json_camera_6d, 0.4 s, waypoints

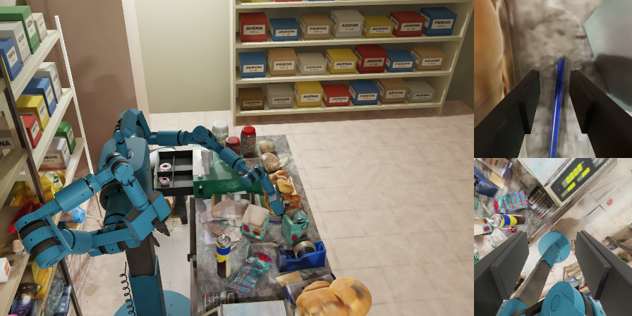R -255 268 1468, 28 76 59, -60 61 -52, 42. L 239 293 2169, 46 79 40, -1 46 -89, 27. Camera 1530, 0 -81 -58
{"right": {"position": [-0.255, 0.268, 1.468], "rotation": [0.754, 0.206, -0.623, -0.596, 0.613, -0.519], "gripper": 0.042}, "left": {"position": [0.239, 0.293, 2.169], "rotation": [0.889, -0.404, -0.215, -0.007, 0.458, -0.889], "gripper": 0.027}}

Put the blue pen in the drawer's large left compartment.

{"right": {"position": [-0.255, 0.268, 1.468], "rotation": [0.755, 0.207, -0.623, -0.596, 0.613, -0.519], "gripper": 0.042}, "left": {"position": [0.239, 0.306, 2.177], "rotation": [0.888, -0.403, -0.219, -0.009, 0.461, -0.887], "gripper": 0.026}}
